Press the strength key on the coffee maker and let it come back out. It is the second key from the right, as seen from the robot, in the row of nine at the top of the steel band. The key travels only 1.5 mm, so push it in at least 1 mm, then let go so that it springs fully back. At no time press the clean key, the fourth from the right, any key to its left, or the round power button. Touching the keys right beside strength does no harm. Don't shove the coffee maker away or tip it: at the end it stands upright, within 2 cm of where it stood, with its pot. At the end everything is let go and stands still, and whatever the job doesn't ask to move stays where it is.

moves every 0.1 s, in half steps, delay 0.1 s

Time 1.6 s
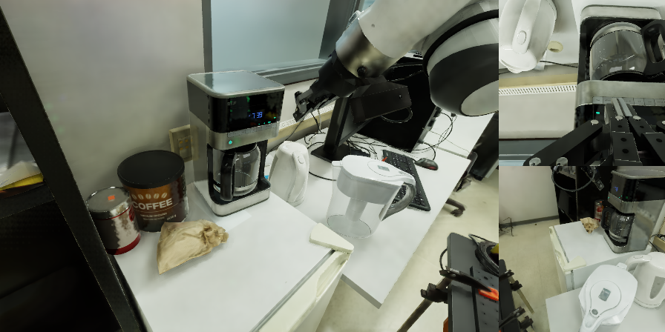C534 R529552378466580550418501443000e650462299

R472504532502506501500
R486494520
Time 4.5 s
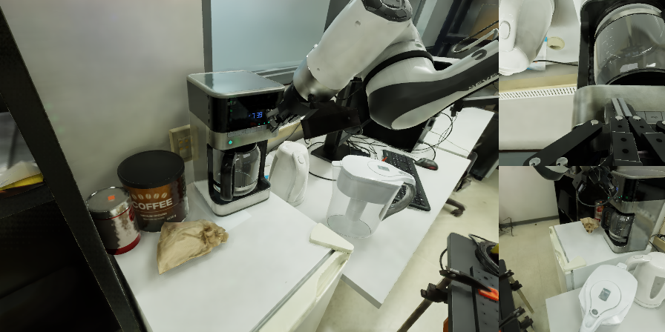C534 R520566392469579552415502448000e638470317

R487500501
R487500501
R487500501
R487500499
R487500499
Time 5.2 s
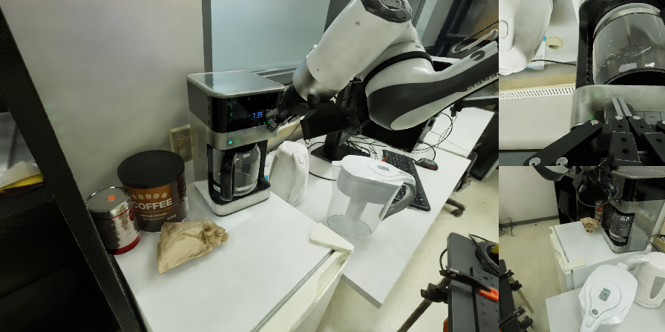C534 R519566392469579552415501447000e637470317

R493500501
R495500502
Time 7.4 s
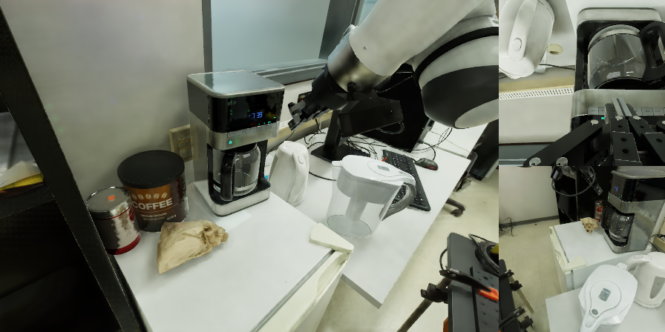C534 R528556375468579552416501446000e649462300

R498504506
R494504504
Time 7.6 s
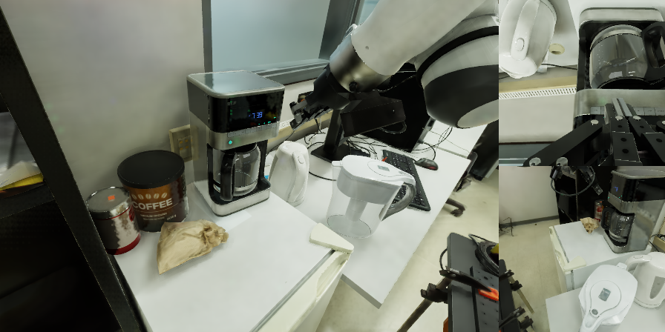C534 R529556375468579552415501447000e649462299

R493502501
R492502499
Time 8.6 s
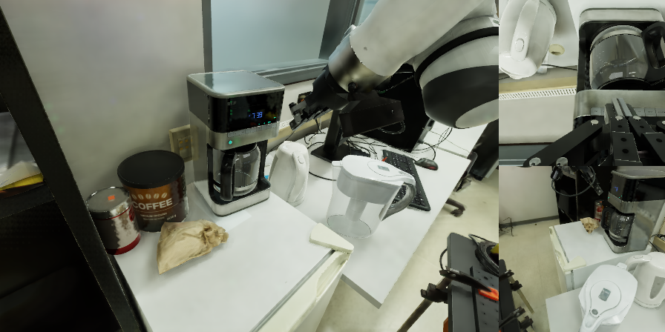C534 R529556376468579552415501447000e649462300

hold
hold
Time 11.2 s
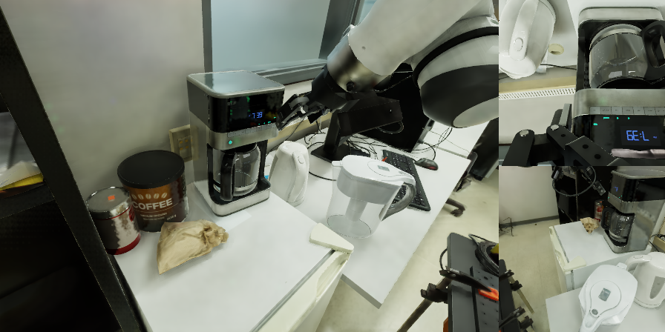C534 R528556376468579552415501447087e648463300

hold
hold
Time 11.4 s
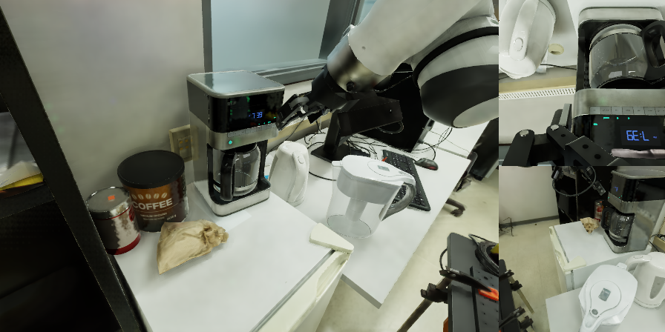C534 R528556376468579552415501447087e648463300

hold
hold
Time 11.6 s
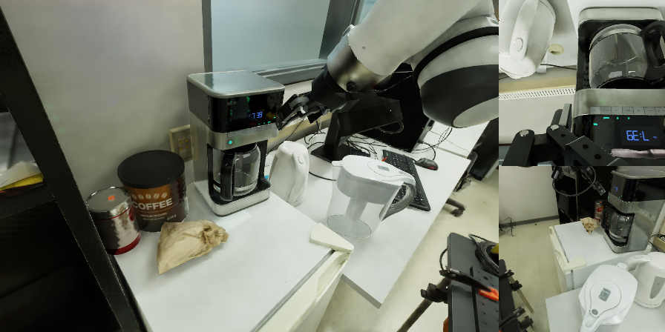C534 R528556376468579552415501447087e648463300

hold
hold
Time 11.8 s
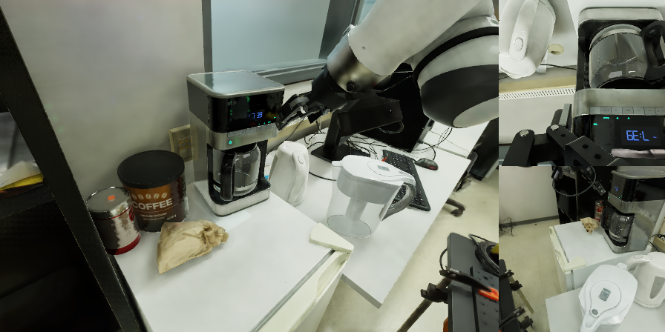C534 R528556376468579552415501447087e648463300

hold
hold
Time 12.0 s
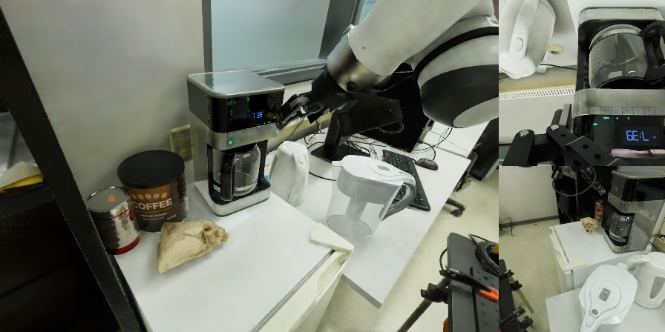C534 R528556376468579552415501447087e648463300

done
